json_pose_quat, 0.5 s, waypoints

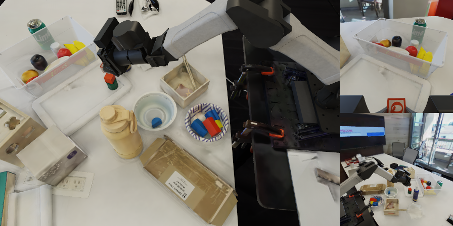R 660 -115 137, 87 -23 -43, -25 -97 0, 25. Camera 424 341 723, 3 -45 -89, -100 -7 0
{"arm": {"position": [0.660, -0.115, 0.137], "rotation": [0.069, 0.839, -0.107, 0.528], "gripper": 0.025}}

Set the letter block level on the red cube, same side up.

{"arm": {"position": [0.666, -0.122, 0.123], "rotation": [0.073, 0.832, -0.103, 0.540], "gripper": 0.000}}
